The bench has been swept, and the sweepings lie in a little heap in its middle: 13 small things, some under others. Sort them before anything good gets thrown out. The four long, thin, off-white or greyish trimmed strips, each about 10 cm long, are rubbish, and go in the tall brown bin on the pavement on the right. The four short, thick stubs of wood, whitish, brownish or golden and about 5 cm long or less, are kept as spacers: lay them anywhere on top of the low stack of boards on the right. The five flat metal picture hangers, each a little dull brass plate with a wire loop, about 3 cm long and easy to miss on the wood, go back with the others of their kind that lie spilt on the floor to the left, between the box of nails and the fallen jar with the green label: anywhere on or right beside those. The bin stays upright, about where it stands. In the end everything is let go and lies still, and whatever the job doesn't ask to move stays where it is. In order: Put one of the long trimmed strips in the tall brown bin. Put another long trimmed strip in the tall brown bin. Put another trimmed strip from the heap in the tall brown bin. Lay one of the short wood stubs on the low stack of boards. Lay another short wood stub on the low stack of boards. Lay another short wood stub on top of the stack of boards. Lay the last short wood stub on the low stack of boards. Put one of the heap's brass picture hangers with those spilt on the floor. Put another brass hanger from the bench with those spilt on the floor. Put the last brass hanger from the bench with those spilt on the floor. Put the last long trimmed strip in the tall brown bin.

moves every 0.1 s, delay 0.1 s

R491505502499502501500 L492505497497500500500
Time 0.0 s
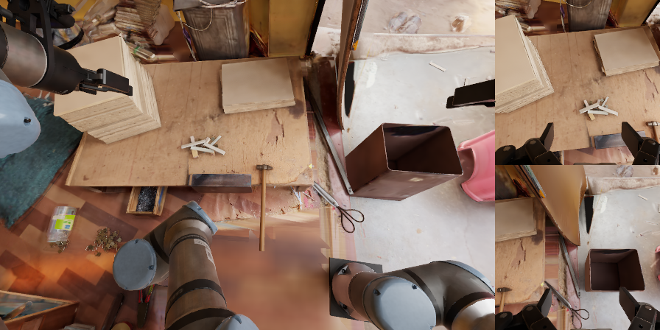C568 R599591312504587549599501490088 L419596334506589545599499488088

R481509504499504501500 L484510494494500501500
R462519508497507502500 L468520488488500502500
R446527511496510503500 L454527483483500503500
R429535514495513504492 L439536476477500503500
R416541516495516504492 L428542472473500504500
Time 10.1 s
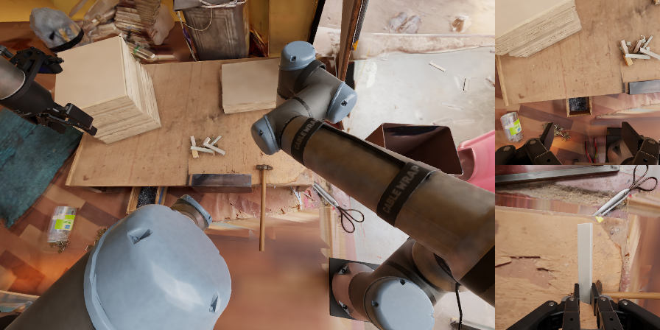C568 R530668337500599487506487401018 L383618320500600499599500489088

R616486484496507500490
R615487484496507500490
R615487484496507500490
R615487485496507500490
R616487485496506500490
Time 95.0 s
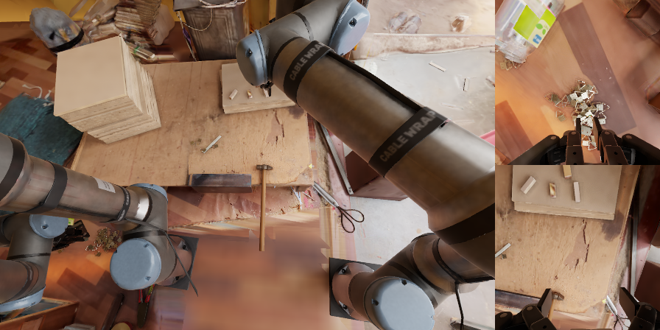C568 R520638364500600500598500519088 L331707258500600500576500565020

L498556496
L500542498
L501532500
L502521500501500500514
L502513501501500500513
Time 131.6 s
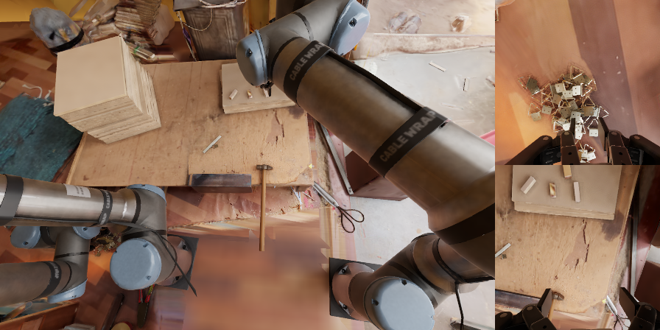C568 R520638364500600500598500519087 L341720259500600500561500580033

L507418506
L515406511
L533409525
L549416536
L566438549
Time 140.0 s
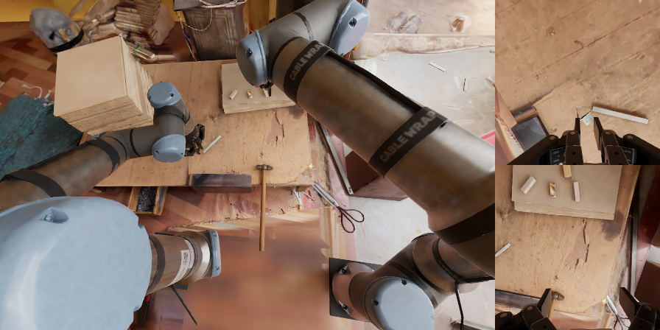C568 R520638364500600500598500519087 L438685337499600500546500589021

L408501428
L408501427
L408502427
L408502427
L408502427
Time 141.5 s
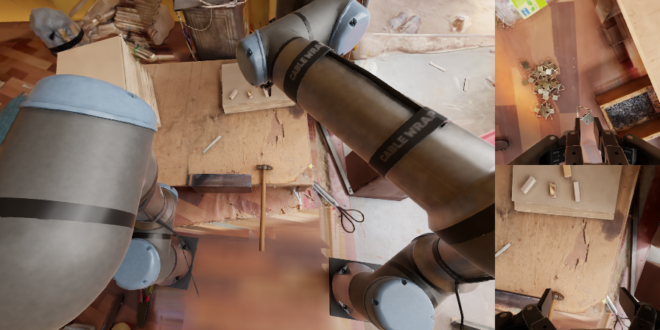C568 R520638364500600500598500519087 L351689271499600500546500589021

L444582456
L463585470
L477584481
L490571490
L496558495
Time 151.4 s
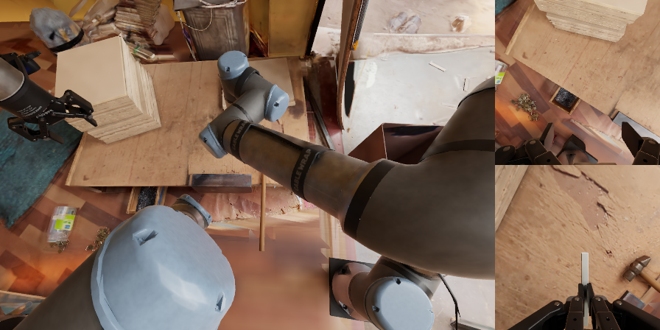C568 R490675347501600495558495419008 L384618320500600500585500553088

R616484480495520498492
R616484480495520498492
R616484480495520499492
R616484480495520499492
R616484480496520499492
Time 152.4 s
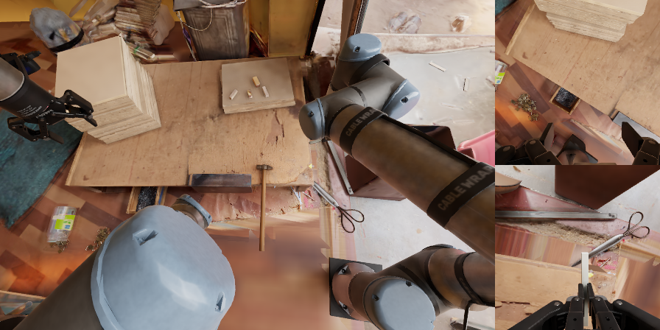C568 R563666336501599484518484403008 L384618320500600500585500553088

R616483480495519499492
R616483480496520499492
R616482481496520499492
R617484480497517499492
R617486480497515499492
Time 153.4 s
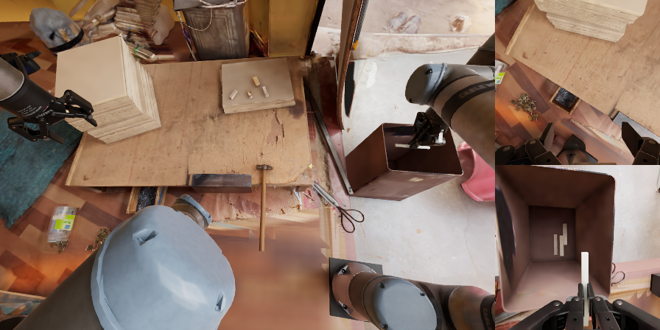C568 R628668326498597478490478403008 L384618320500600500585500553088

R521607495
R511613497
R505616498
R503615498
R501614498
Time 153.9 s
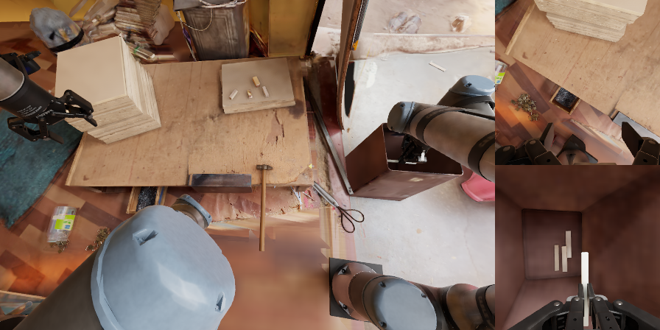C568 R633701326498597478489478403008 L384618320500600500585500553088

R501602498
R501591498
R501575498
R501562498
R501547499
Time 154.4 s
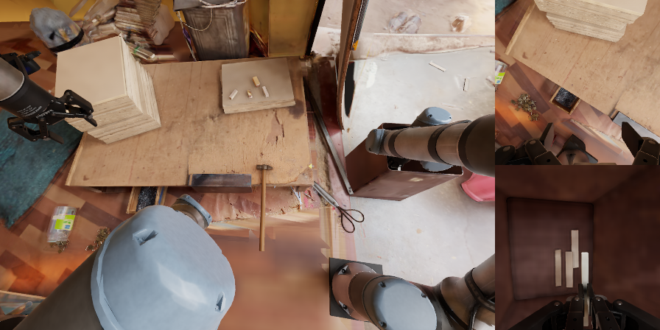C568 R633729325498597478489478403008 L384618320500600500585500553088

R501535499
R501522499500500500514
R502513500500500500513
R502507501500500500513
R502503501500500500513
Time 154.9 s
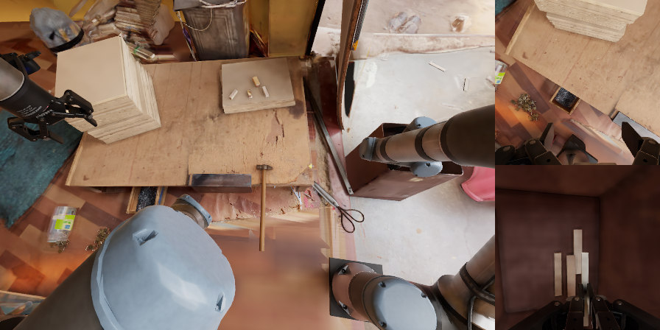C568 R633737325498597478490477403009 L384618320500600500585500553088

R502501501500500500511
hold
hold
hold
hold
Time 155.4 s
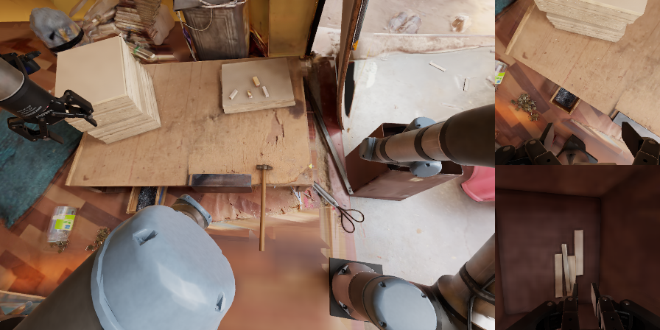C568 R633737325498597478490478403021 L384618320500600500585500553088

hold
R499490500
R499480500
R499458500
R499440500
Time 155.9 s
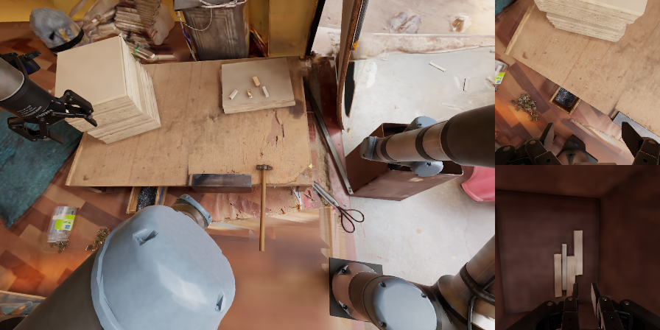C568 R634736325498597477490477403021 L384618320500600500585500553088

R499421499
R499407499
R499397499
R500391500
R500388500
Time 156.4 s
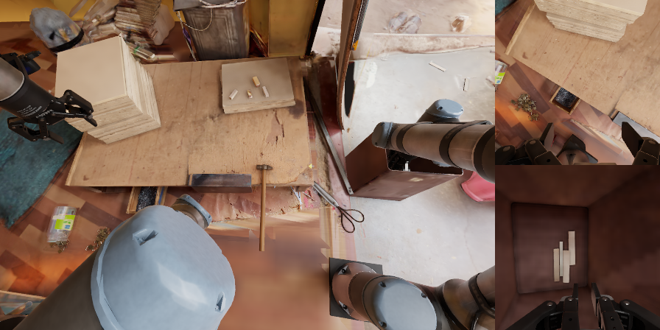C568 R634712325498597477490477403021 L384618320500600500585500553088

R500387499
R499387499501500500505
R499387498501500500505
R499393498501500500540
R499399498500500500540
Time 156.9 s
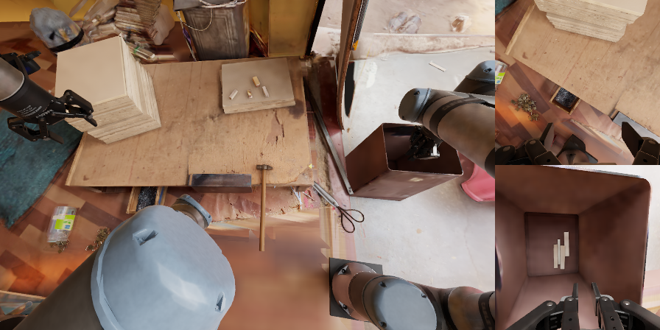C568 R634676325498597478490477403023 L384618320500600500585500553088

R499415498500500500540
R499429499500500500540
R499448499500500500540
R499462500501500500538
R500475500501500500525
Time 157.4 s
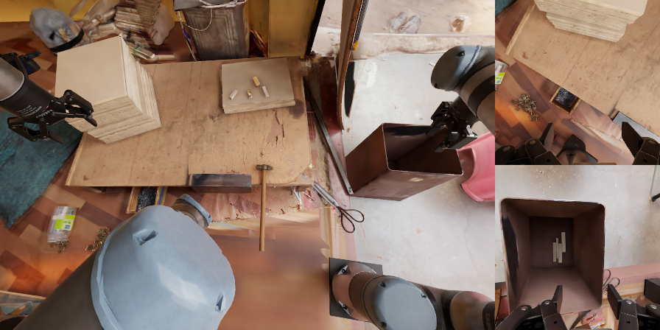C568 R634654325498597477490477403065 L384618320500600500585500553088

R500485500501500500523
R500491500500500500518
R499495500500500500507
R499497500
hold
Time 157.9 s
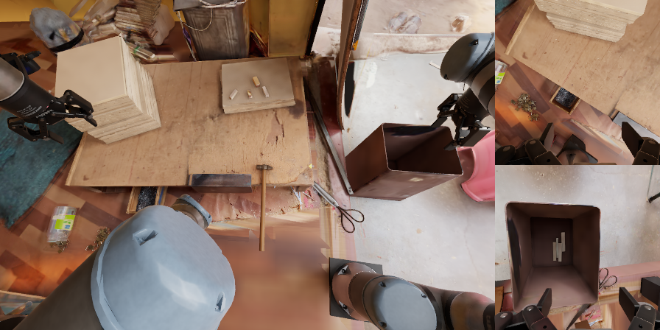C568 R634651325498597477490477403087 L384618320500600500585500553088

hold
hold
hold
hold
hold
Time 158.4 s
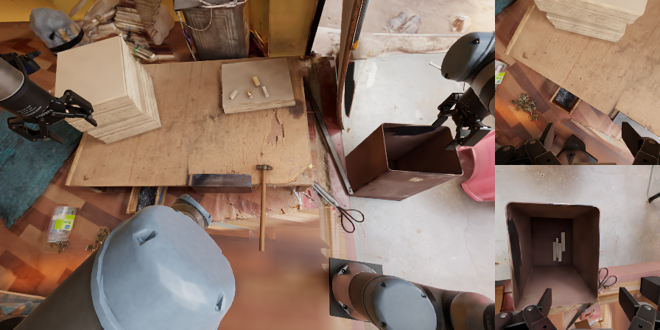C568 R634650325498597478489477403087 L384618320500600500585500553088

hold
hold
hold
hold
hold
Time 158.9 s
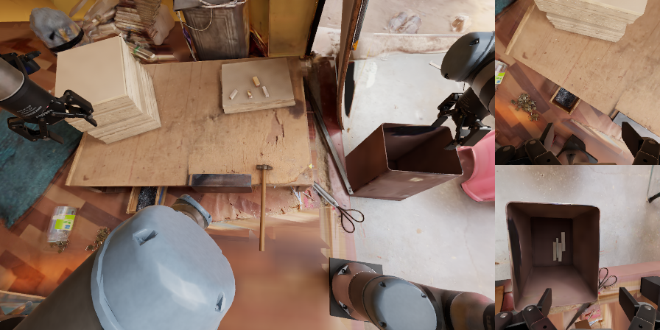C568 R634650325498597478490478403087 L384618320500600500585500553088

hold
hold
hold
hold
hold
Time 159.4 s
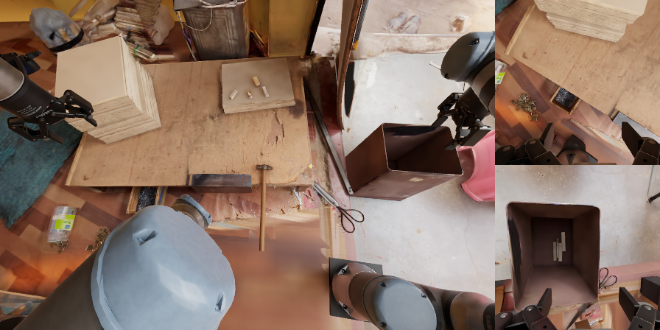C568 R634650325498597478490478403087 L384618320500600500585500553088

done
